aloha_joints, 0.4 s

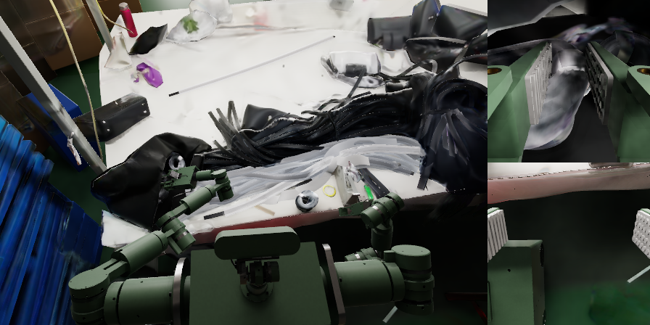R joints 123 -86 74 133 16 -146 -150, 318 -435 138, 29 1 -96, -2 -100 -2, 85. L joints -133 -120 136 -18 36 104 -125, 564 387 83, 22 86 -46, 97 -25 0, 26. Camera -124 30 1277, 54 -3 -84, -7 -100 -1
[-2.322, -2.086, 2.369, -0.309, 0.634, 1.823, -2.185, 0.30, 2.152, -1.498, 1.285, 2.322, 0.284, -2.552, -2.622, 1.00]

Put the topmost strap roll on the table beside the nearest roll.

[-2.327, -2.105, 2.391, -0.336, 0.624, 1.858, -2.164, 0.00, 2.152, -1.498, 1.285, 2.322, 0.284, -2.552, -2.622, 1.00]
